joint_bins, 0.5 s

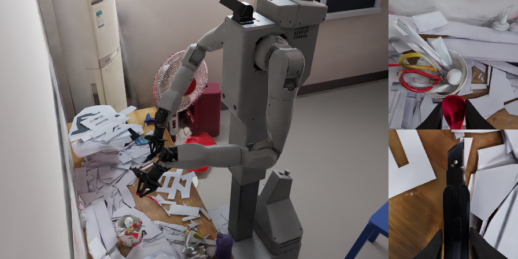R joints -13 -57 58 90 -50 -26 0, 443 -299 67, 38 27 -89, 57 -82 -1, 28. L joints 7 9 -18 -90 34 45 -35, 645 157 219, 68 9 -72, 12 -99 -1, 23. Torso joints -94. Base. Head 0 60. Camera 899 1389 1411, -32 -76 -56, -92 39 0

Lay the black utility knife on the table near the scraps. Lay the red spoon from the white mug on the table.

129 119 134 132 142 137 144 64 118 150 113 111 151 153 133 48 128 128 128 128 128 128
